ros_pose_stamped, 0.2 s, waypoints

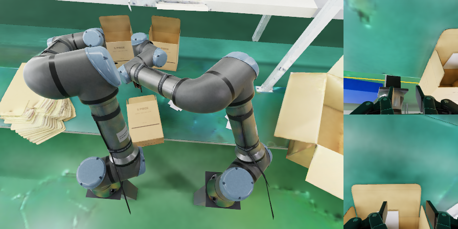R 504 143 69, -21 -6 -98, 26 -96 1, 66. L 418 332 118, -68 -18 -71, 26 -97 0, 40. Camera -120 -22 955, 47 1 -88, 7 -100 2
right_pose: {position: {x: 0.5036, y: 0.1430, z: 0.0688}, orientation: {x: 0.985, y: 0.131, z: -0.109, w: 0.018}}
right_gripper: {position: 0.0656}
left_pose: {position: {x: 0.4180, y: 0.3318, z: 0.1178}, orientation: {x: 0.917, y: 0.122, z: -0.377, w: 0.050}}
left_gripper: {position: 0.0401}

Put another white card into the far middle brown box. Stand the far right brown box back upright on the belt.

right_pose: {position: {x: 0.5257, y: 0.0426, z: 0.0744}, orientation: {x: 0.999, y: 0.045, z: -0.023, w: -0.003}}
right_gripper: {position: 0.0716}
left_pose: {position: {x: 0.4363, y: 0.2636, z: 0.1178}, orientation: {x: 0.916, y: 0.123, z: -0.378, w: 0.050}}
